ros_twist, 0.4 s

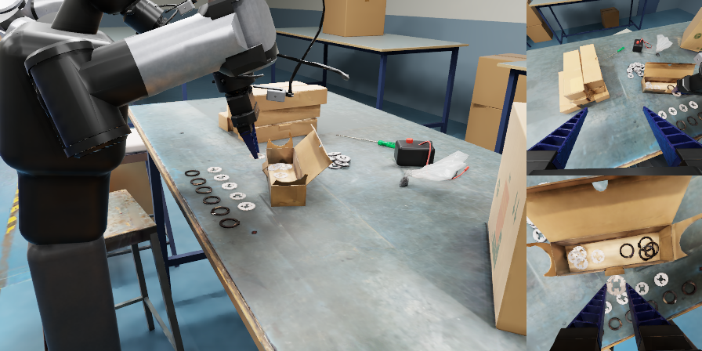R 377 24 85, 31 -13 -94, -44 -90 -2, 36. L 340 323 258, 78 -21 -59, -26 -97 -1, 103. Camera -2 -926 439, 36 86 -38, 92 -39 -1

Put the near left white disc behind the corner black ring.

right_twist: {linear: {x: -0.018, y: -0.005, z: 0.002}, angular: {x: -0.03, y: 0.01, z: -0.01}}
right_gripper: {position: 0.026}
left_twist: {linear: {x: 0.000, y: 0.000, z: 0.000}, angular: {x: 0.00, y: 0.00, z: 0.00}}
left_gripper: {position: 0.103}
